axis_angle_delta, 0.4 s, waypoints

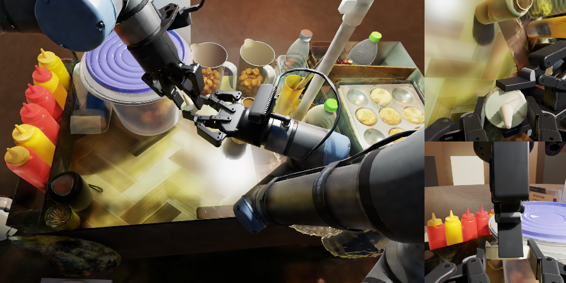R 410 47 275, 36 93 -8, 93 -36 0, 45. L 413 52 280, -17 -47 -87, -31 -81 50, 46. Camera 56 24 743, 50 -4 -87, 2 -100 6

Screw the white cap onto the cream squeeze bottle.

right position: -0.2 -0.7 0.1; rotation: 0.62 -0.49 -0.61 0.9; gripper: 7.2
left position: -0.1 0.0 0.0; rotation: 0.69 0.73 0.00 0.8; gripper: 0.6
